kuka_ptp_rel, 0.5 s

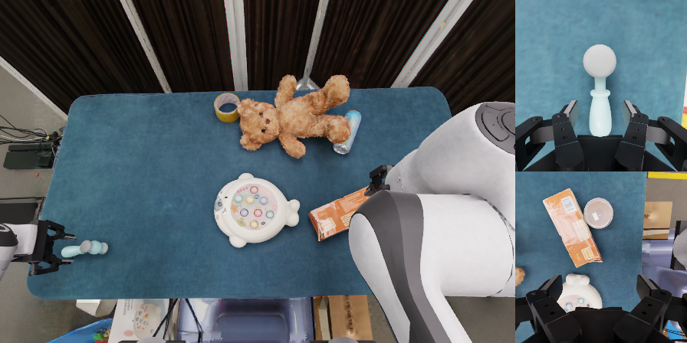R joints -1 -41 0 -153 0 111 44, 326 -257 316, -2 0 -100, -100 0 2, 85. L joints 8 10 35 -150 -32 145 110, 292 503 57, 3 -25 -97, -99 -11 0, 52. Camera 207 -33 854, 37 1 -93, 0 -100 -1

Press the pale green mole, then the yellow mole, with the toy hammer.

L: PTP_REL {A1 1.34, A2 3.83, A3 -3.00, A4 0.54, A5 -5.56, A6 1.85, A7 3.95}
L: GRIP(52.0)
